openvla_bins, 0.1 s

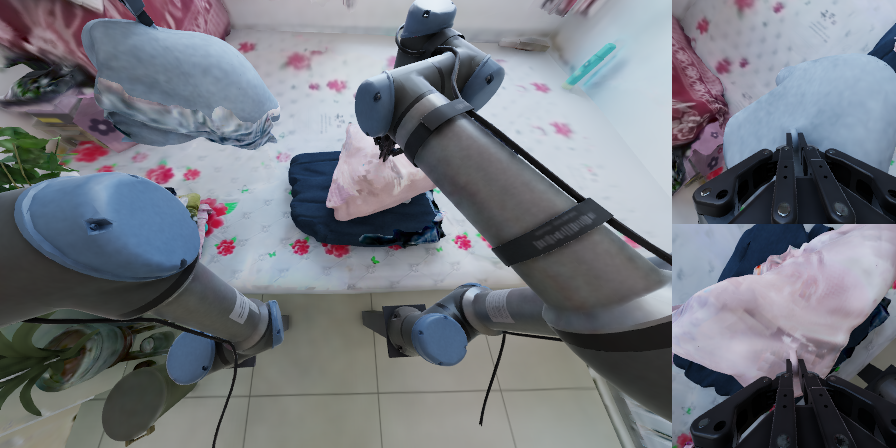R 150 -211 584, 0 40 92, 71 65 -28, 10. L -413 -442 401, -7 3 100, 76 65 4, 9. Camera 761, 3 -40 -92

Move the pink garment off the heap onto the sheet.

139 121 114 128 127 129 1 128 128 128 128 128 128 1
